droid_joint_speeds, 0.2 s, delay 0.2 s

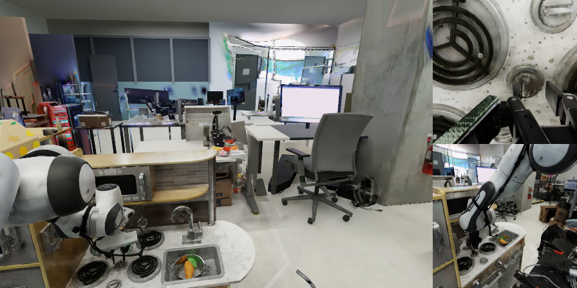R joints 10 68 -4 -76 9 149 -20, 721 93 47, 8 3 -100, -37 93 0, 30. Camera -30 -242 744, 96 -8 -28, -9 -100 0

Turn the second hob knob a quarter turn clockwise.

[0.00, 0.08, 0.00, 0.08, 0.00, 0.00, 0.00, 0.64]
